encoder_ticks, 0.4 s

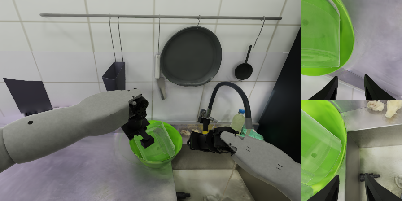R joints -45 -48 53 109 -114 -29 -57, 649 -134 179, 64 24 -73, 3 -96 -28, 35. L joints 80 42 -82 -100 -25 4 89, 635 130 234, 28 11 -95, -60 80 -8, 36. Torso joints -246. Base. Head 0 29. Camera 152 61 675, 87 0 -49, 0 -100 1
1537,1501,2651,3289,749,1724,1395,35,2959,2531,1119,911,1767,2092,3061,36,-246,0,0,2048,2048,2377

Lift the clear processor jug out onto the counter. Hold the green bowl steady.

1537,1501,2651,3289,749,1724,1395,36,2959,2531,1119,911,1767,2092,3061,36,-246,20,-2,2050,2048,2377
